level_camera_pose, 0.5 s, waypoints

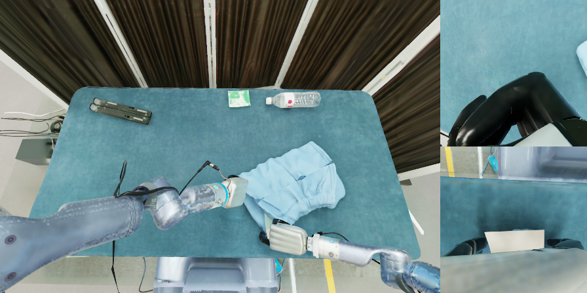R 197 736 -36, 2 100 0, -100 2 -3, 82, tips -21 79 133, -30 148 140, -33 76 90, -45 76 72, -61 78 61. L -2 636 93, -49 85 20, 86 51 -6, 63, tips -3 83 130, 11 137 141, 18 75 89, 32 78 73, 50 79 67. Camera 751, 0 93 36, 100 0 0
R549684241502600500400502497082t500500500i500500500m500500500r500500500l500500500 L500659273451585520586551494063t500500500i500500500m500500500r500500500l500500500

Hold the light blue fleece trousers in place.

R532684241502600502412502453038 L500659273451585520586551494060
